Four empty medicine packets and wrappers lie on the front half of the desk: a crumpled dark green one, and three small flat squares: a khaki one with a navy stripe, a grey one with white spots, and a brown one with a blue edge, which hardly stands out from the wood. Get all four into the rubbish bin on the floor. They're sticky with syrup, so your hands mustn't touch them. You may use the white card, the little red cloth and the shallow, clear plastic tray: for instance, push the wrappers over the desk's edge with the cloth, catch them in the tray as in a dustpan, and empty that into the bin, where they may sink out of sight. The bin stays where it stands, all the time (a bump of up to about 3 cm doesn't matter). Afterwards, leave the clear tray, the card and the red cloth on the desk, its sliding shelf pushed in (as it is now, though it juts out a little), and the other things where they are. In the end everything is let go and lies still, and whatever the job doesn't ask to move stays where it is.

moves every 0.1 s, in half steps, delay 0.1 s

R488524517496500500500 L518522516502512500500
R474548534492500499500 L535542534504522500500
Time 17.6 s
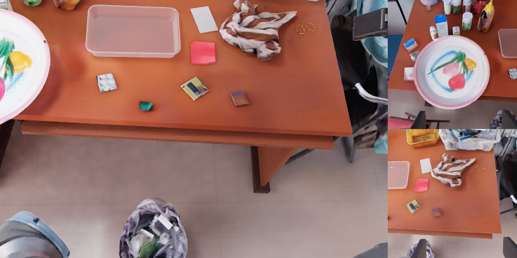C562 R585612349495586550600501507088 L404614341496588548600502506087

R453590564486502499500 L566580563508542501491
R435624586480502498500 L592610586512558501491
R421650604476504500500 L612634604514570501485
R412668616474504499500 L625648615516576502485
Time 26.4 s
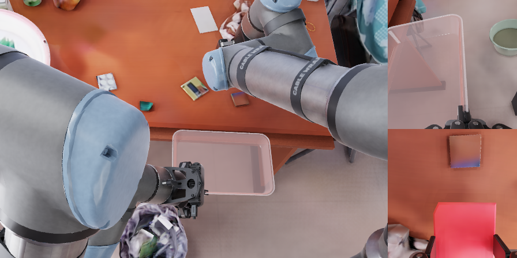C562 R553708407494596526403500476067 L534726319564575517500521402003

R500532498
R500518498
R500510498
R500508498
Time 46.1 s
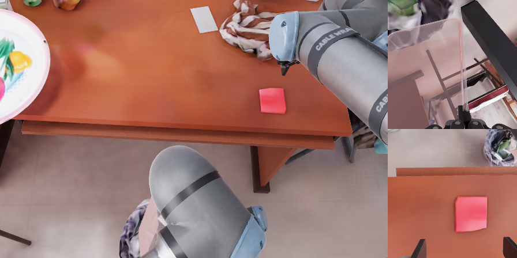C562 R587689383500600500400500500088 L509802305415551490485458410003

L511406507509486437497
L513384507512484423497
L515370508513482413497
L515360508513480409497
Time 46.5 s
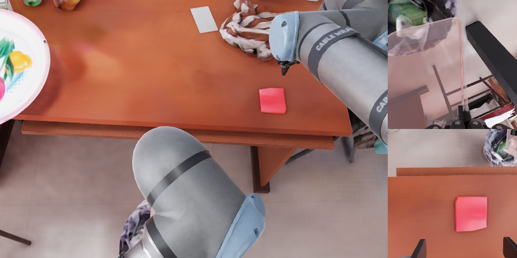C562 R587688383500600500400500500088 L510792306429570488481465408003

L515356508514480405497
L515350508516480405497
L515346508516480405497
L514336505518480405497
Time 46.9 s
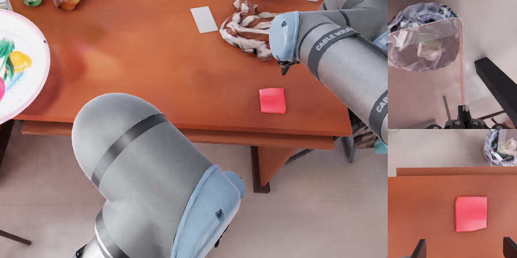C562 R587688383500600500400500500088 L511775307462592487478478405003

L514326505518480403497
L512304503522482406497
L510286503526484406497
L508270501529484409497
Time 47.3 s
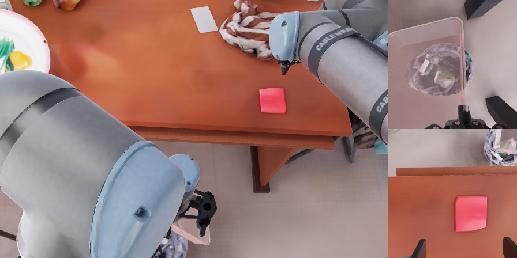C562 R587688383500600500400500500088 L513755307501600492481493402003

L504260496531484411497
L502260502533484413497
L499260506533484413497
L489294551528486424497
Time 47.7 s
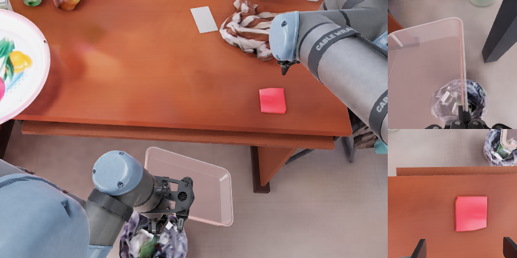C562 R587688383500600500400500500088 L513727308538592506489511401003

L478328594524488438497
L465386647517492455497
L457434685511496471497
L450468712508498483497
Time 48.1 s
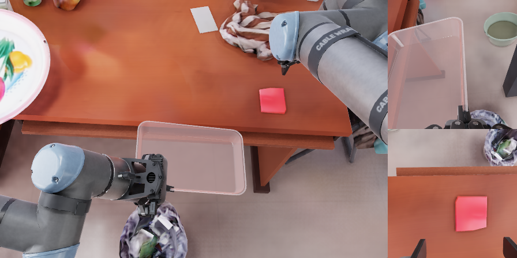C562 R587688383500600500400500500088 L511706317561577517498522403003

L447490726505498488497
L444502733503500492497
L444508735503500494497
L447516724
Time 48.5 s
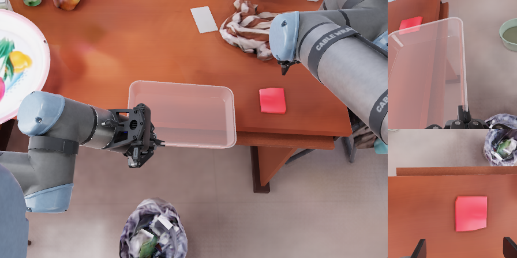C562 R587688383500600500400500500088 L506703343565573519500525403003

L450520712503500494497
L463546661
L474572614
L485576569
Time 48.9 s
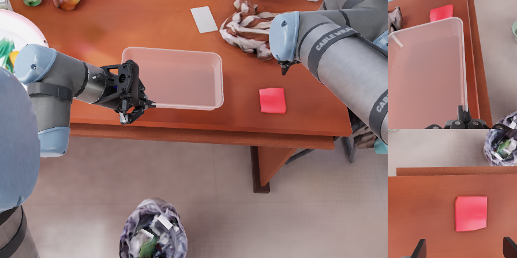C562 R587688383500600500400500500088 L500706368567572520501526403003

L492572537
L496552518500500500514
L499534510500500500510
L500520504500500500524
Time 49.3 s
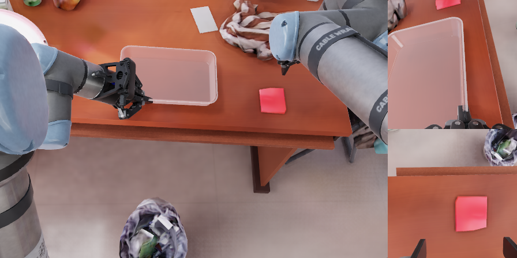C562 R587688383500600500400500500088 L498714374567571520501526403003

L500512504500500500524
L500478498500500500517
L501448494500500500518
L493408485500500500515
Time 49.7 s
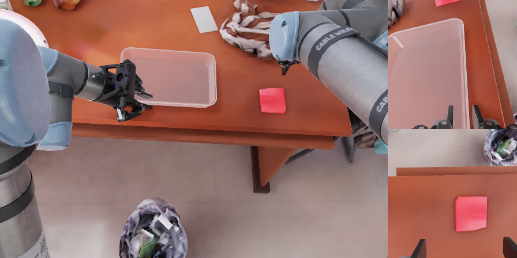C562 R587688383500600500400500500088 L498715374567571520501526403026

L488378479500500500514
L473350467500500500523
L462332458500500500523
L460342458500500500521
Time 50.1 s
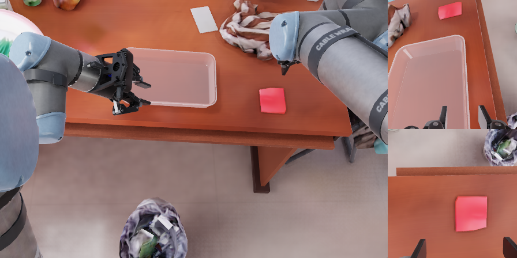C562 R587688383500600500400500500088 L497702372567571520501526403041

L460360460500500500520
L471402469500500500507
L482438480500500500506
L491464489
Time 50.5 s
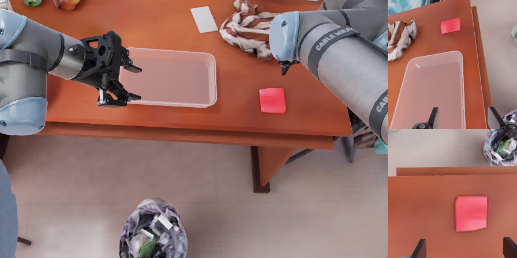C562 R587688383500600500400500500088 L492686367567571520501526403061

L496480496
L498490498
L500494500
L500496502
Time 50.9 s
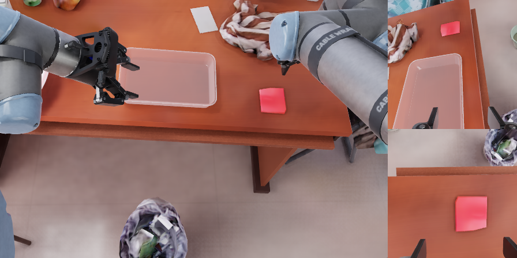C562 R587688383500600500400500500088 L491683366567571520501526403061

hold
hold
hold
hold
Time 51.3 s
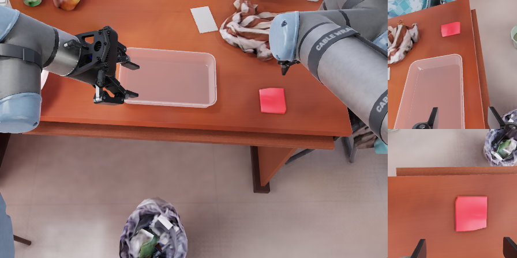C562 R587688383500600500400500500088 L491682366567571520501526403061

hold
hold
hold
hold
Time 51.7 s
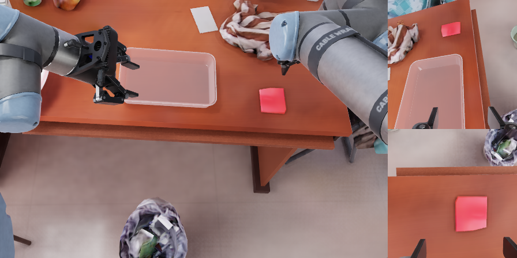C562 R587688383500600500400500500088 L491682367567571520501526404061

hold
hold
hold
hold
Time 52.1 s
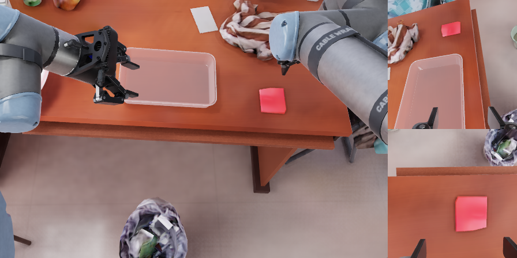C562 R587688383500600500400500500088 L491682367567571520501526403061

hold
hold
hold
hold
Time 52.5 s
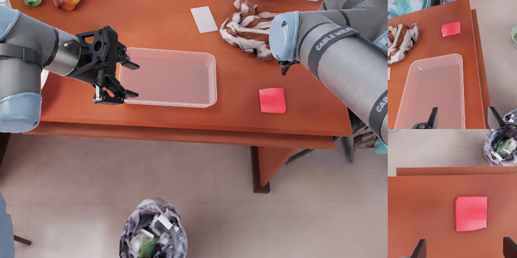C562 R587688383500600500400500500088 L491682367567571520501526403061

done
